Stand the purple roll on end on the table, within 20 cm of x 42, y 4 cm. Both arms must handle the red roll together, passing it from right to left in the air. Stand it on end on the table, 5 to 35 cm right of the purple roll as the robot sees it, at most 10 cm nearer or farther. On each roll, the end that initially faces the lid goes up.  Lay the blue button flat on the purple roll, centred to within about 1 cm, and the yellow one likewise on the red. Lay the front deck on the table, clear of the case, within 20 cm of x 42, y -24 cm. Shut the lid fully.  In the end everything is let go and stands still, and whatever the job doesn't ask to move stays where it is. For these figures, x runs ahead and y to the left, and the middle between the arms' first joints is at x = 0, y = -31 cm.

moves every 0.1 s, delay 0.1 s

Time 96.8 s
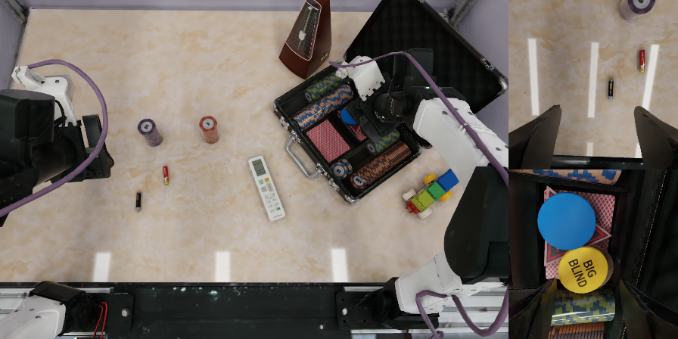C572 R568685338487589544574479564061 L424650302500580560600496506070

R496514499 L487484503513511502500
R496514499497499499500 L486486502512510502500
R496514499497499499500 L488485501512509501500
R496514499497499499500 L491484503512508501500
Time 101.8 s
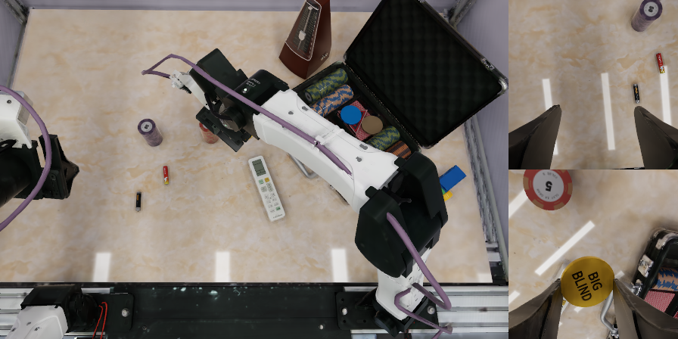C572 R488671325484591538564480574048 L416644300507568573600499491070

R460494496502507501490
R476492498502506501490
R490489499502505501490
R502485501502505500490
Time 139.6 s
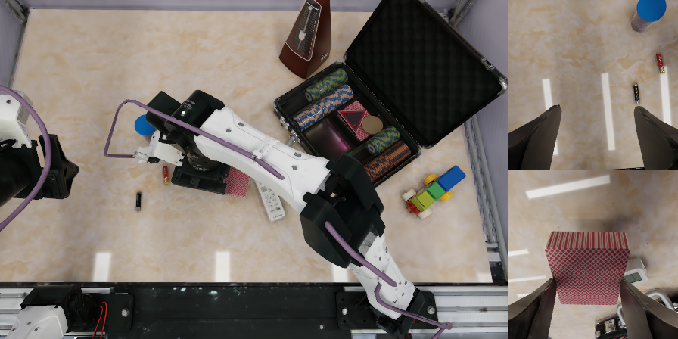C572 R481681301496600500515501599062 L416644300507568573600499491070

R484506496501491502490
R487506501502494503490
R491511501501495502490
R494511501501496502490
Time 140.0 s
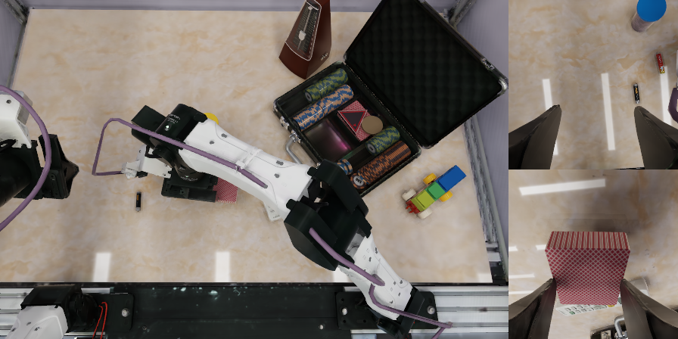C572 R478685299496600500510501600062 L416644300507568573600499491070

R497510500501497502490
R498508501500497501490
R497504501
R496502502501498502490
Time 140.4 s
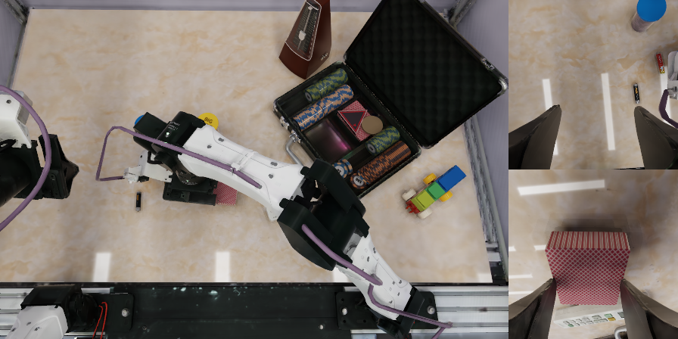C572 R478689299496600500509501600062 L416644300507568573600499491070

R497503501501498502490
R498504501
R499502500
hold
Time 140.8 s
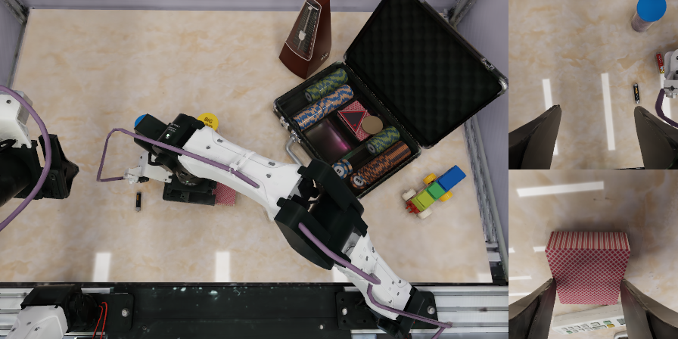C572 R477690299495600500509500600062 L416644300507568573600499491070

hold
hold
hold
R500501500500498501514
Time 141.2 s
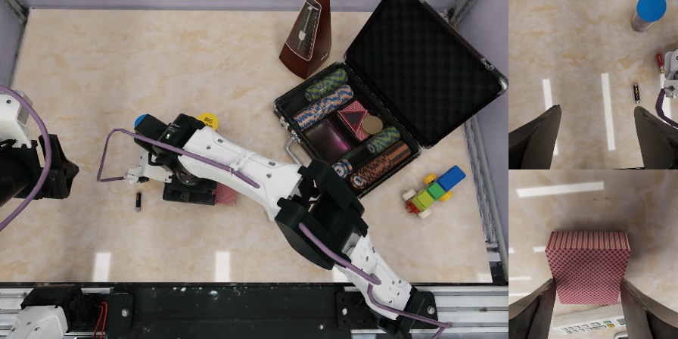C572 R477690299495600500509500600062 L416644300507568573600499491070

R500501500500498501511
R500500500500498501511
R499497500
R499478501
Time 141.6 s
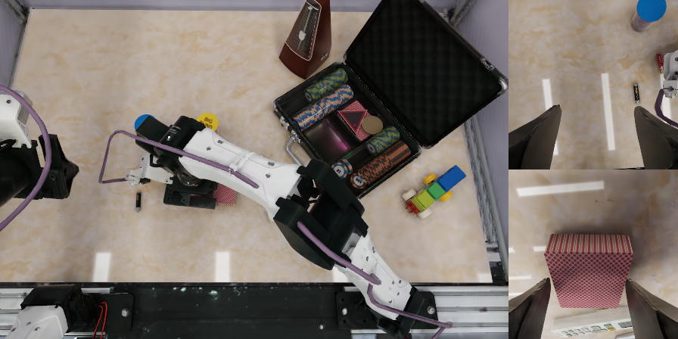C572 R478692299495600500508500600073 L416644300507568573600499491070

R499460501
R500440502500500501500
R501424503501502501500
R520424507503505502522
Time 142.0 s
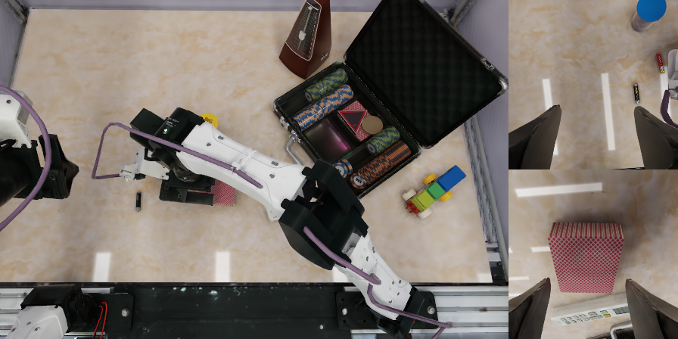C572 R475680301492600502508498600073 L416644300507568573600499491070

R542430509503508500522
R567439515504512500516
R579435525508516504500
R584432532511517508500
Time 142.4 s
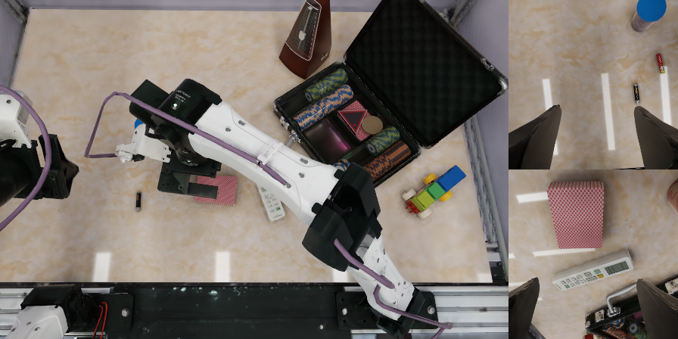C572 R487665304491600504516497599094 L416644300507568573600499491070

R580432534514517510500
R575438534515515510500
R573446533515514509500
R574452533514514508500
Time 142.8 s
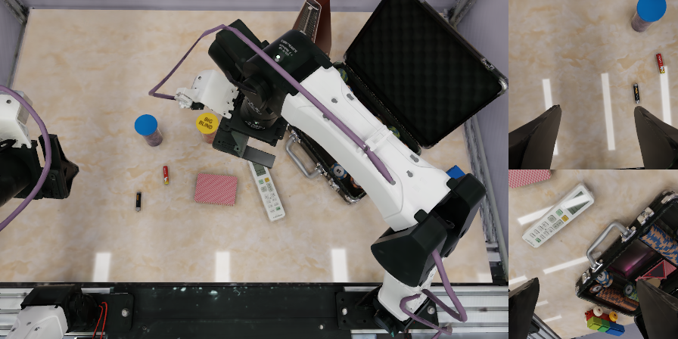C572 R511647315484597519535488593094 L416644300507568573600499491070

R575454534514514509500
R576456534515514509500
R575456534515513511500
R573457534516513512500
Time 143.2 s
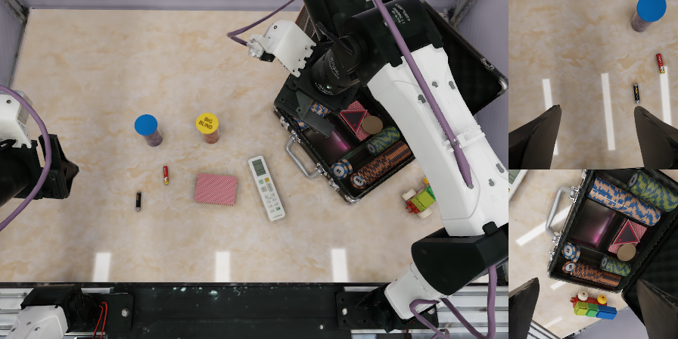C572 R537637326484593532552481583094 L416644300507568573600499491070

R572457535518513512500
R571455537520512512500
R571454538522512512500
R569458540521511511500
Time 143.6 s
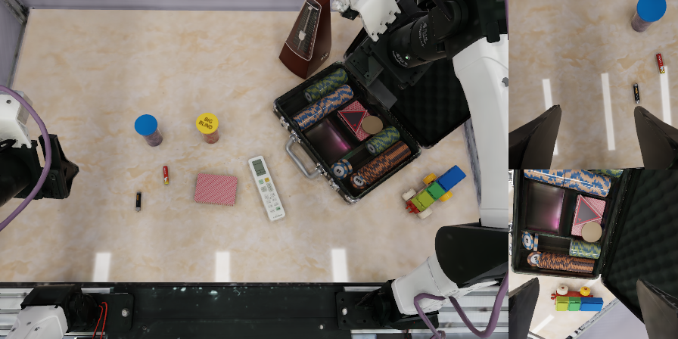C572 R562630336483588545569478569094 L416644300507568573600499491070

R568468543519509510500
R558487544514505508500
R550501542510502507500
R542509539507499505500
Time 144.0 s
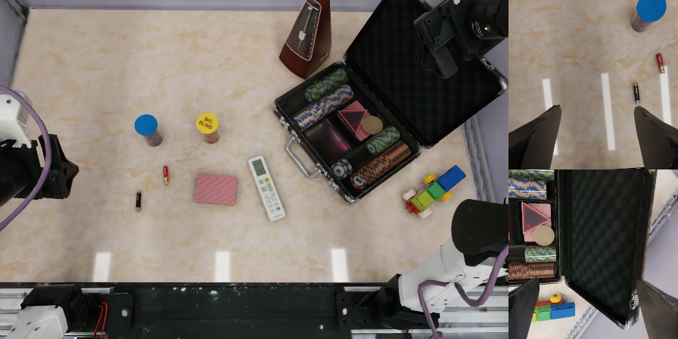C572 R584627347484580557579476557094 L416644300507568573600499491070

R539509539507497503500
R526500529508497502500
R513494516507497501500
R502488505506497501500
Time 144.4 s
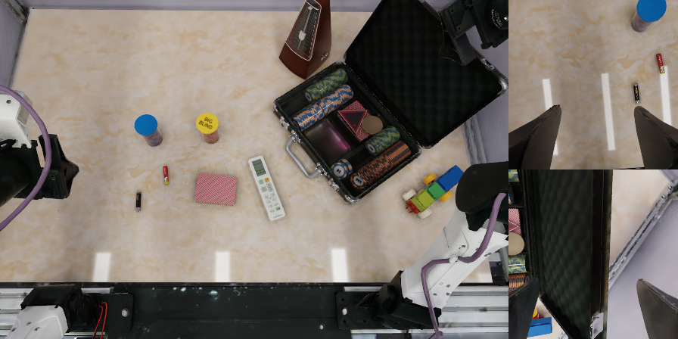C572 R594633356482580558579477556094 L416644300507568573600499491070

R499483504507497501500
R499483503506498501500
R499483503506498501500
R498484503506499501500
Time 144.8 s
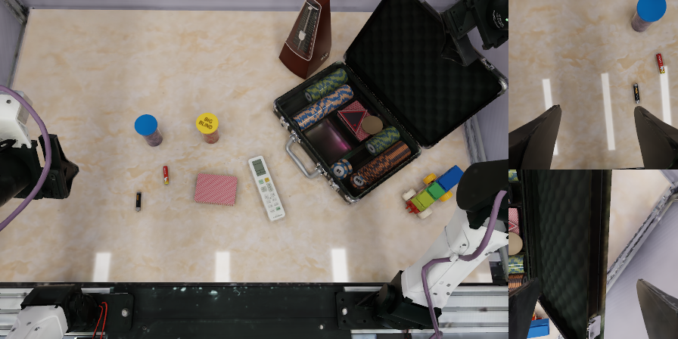C572 R594632357480578559578476557094 L416644300507568573600499491070

R499490502504499501500
R500495500
R501496499
R502496499
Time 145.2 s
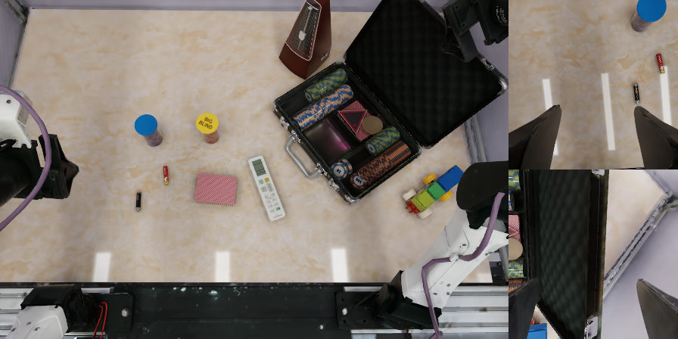C572 R593630357478576561578476558094 L416644300507568573600499491070

R503496499
R502497499
R501497499
R500497500
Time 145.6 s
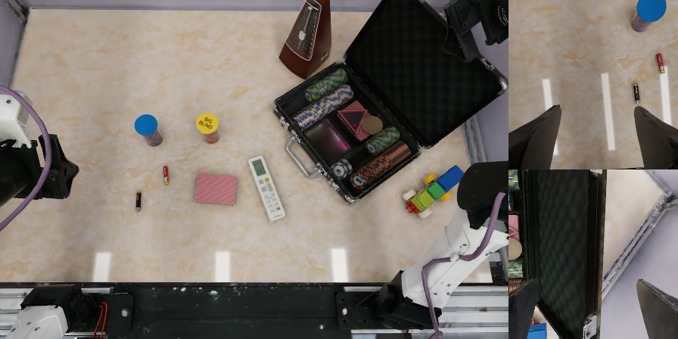C572 R593630357479576561578475558094 L416644300507568573600499491070

R500497499
R500497499
R500497499
R500498499
R500498499
R499498499
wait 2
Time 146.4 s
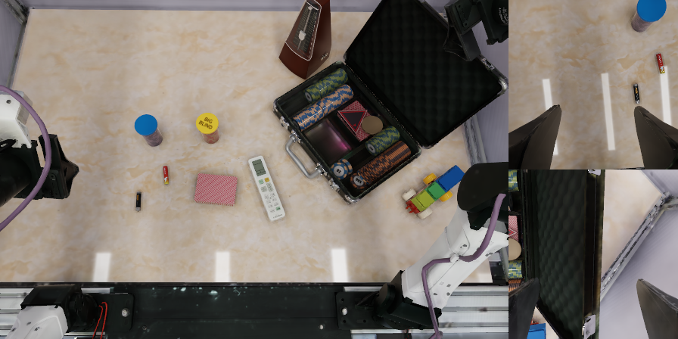C572 R593629357479576562578475557094 L416644300507568573600499491070

hold
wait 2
R498514505
R497525511
R495538515
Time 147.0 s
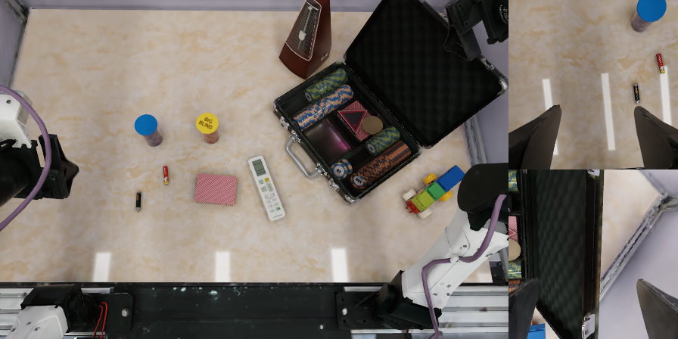C572 R593630357479575562578474557094 L416644300507568573600499491070

R495544520
R488538516500501499478
R482528511501501499478
R476511500502502499466
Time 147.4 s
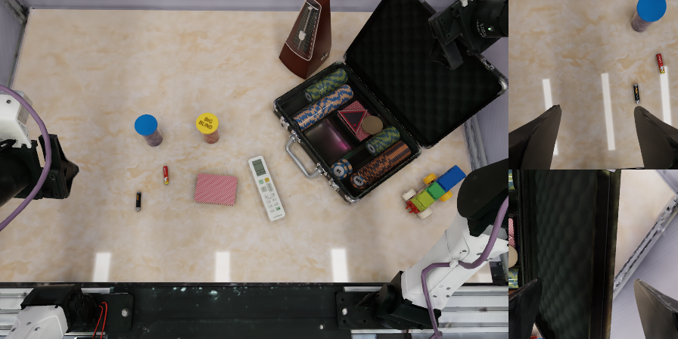C572 R591643360478577559577477559073 L416644300507568573600499491070

R473496492503502498481
R466489483503502499486
R458491477
R467497482499501500500
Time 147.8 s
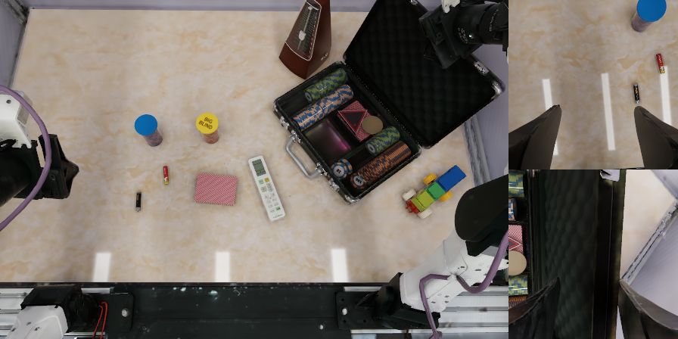C572 R583639356481575563577472557055 L416644300507568573600499491070

R468502482500502499500
R470508481500503497500
R475514482498503497500
R470516479498503496500
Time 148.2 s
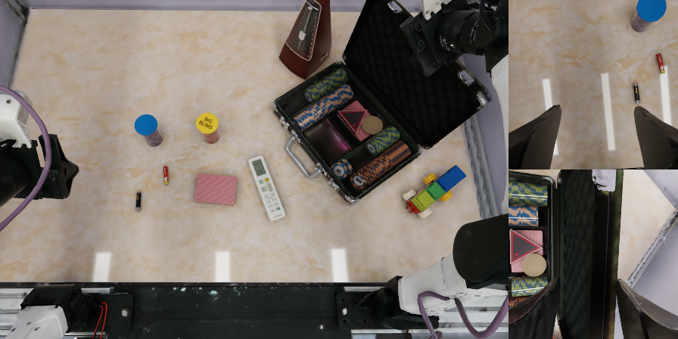C572 R572635350482572566575467557055 L416644300507568573600499491070

R470519479500503495500
R477522482499504495500
R475523481501504493500
R476522485504505492500
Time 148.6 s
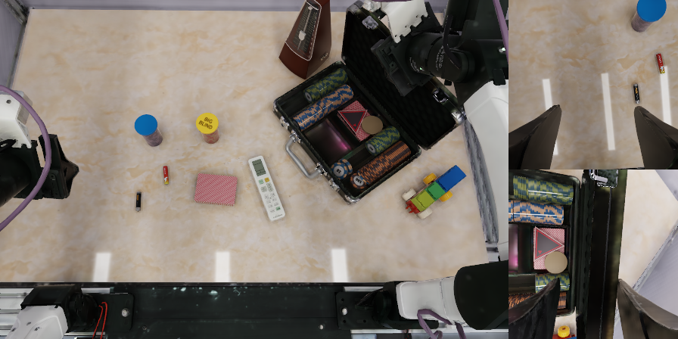C572 R563637343484572567573463558055 L416644300507568573600499491070

R481523489503505492500
R479525489505505491500
R480525492507506491500
R486525494506506492500
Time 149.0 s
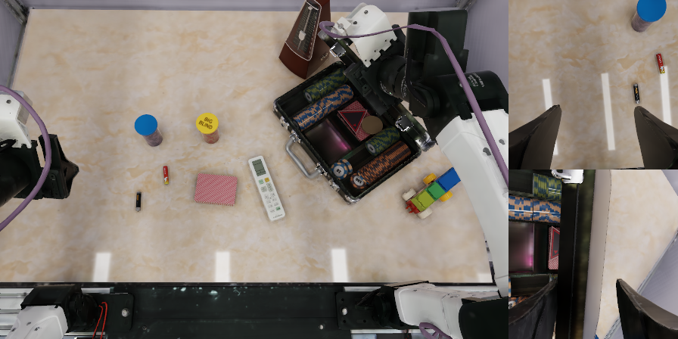C572 R554643337488571570569456557055 L416644300507568573600499491070

R484527493507506491500
R485527496510507489500
R490523498509507490500
R487527497510506488500
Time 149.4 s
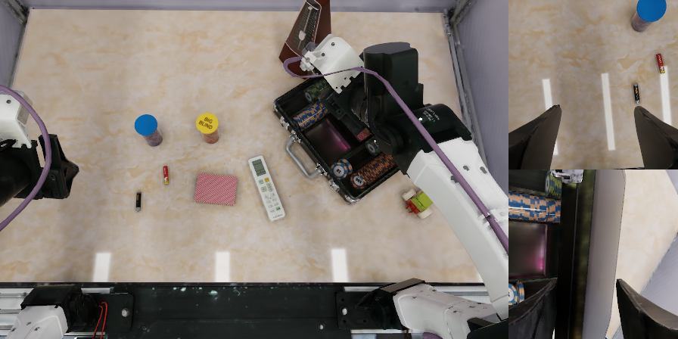C572 R546652332493569572564447556055 L416644300507568573600499491070

R489527500512507488500
R489531500515507486500
R488533498514507485500
R493527502515508486500
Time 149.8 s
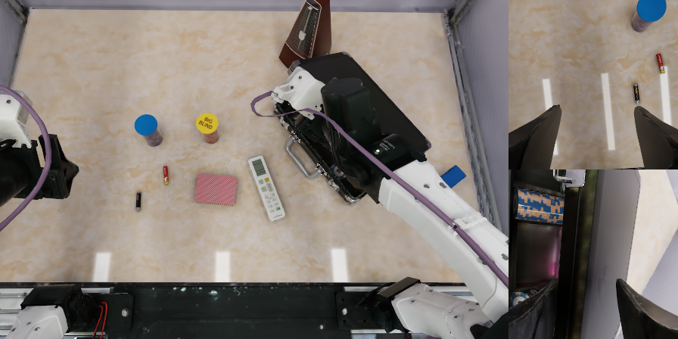C572 R540661328499563577557437552055 L416644300507568573600499491070

R495525505514508487500
R498526506513507487500
R500525506512507488500
R502521506511507489500
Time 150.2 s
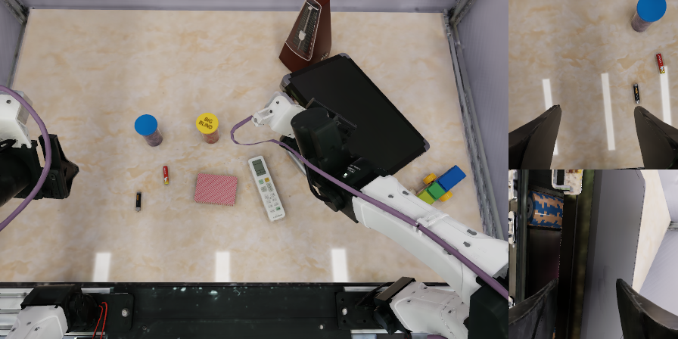C572 R536668328505556582551427546055 L416644300507568573600499491070

R504516506511507490500
R504513505510506492500
R503512502509506492500
R500511499507506493500
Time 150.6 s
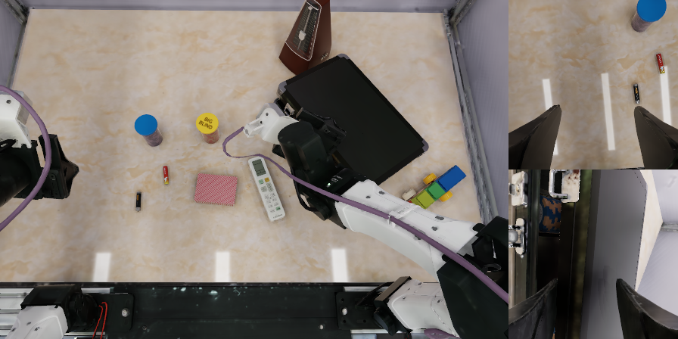C572 R535673328509551586547422541055 L416644300507568573600499491070

R498510496506506494500
R496509493504505496500
R495508491503505496500
R495509489502505497500
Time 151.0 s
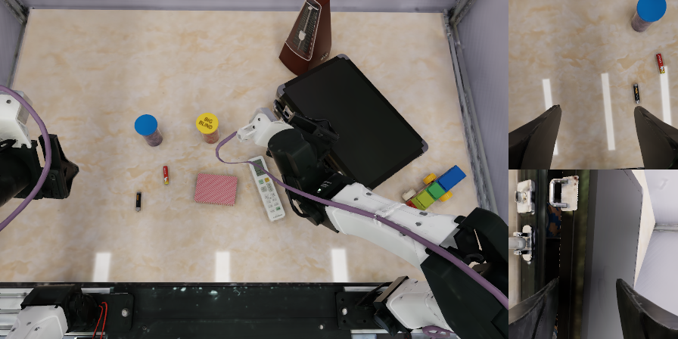C572 R532673328510547588545419538055 L416644300507568573600499491070

R495510489502505497500
R495505489501506497500
R495501489500506497500
R495485489500506497540
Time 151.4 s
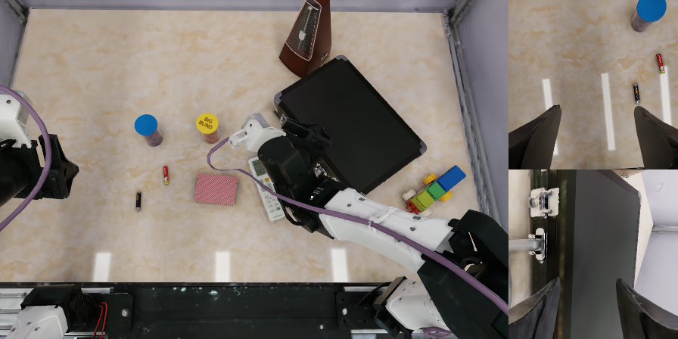C572 R528672325510546588545419537055 L416644300507568573600499491070

R494469489500505497540
R495453489500505497530
R496444487500505497500
R501462489500506496500
